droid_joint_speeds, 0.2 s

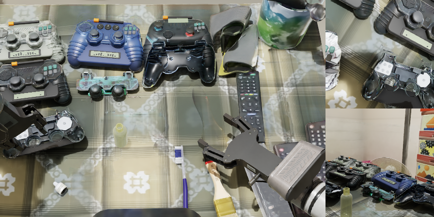R joints -21 113 -90 -105 -89 -54 99, 346 -136 72, 69 65 -33, 69 -72 2, 66. L joints -46 -94 72 95 123 127 -250, 333 208 107, 5 -21 -98, 51 -83 21, 44. Camera 12 6 873, 43 -4 -90, -3 -100 3

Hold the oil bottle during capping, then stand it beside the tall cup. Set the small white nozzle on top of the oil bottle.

[0.05, 0.03, -0.18, 0.04, -0.07, -0.08, -0.05, 0.00, -0.15, 0.03, 0.13, -0.49, -0.29, 0.00, -0.47, 0.41]
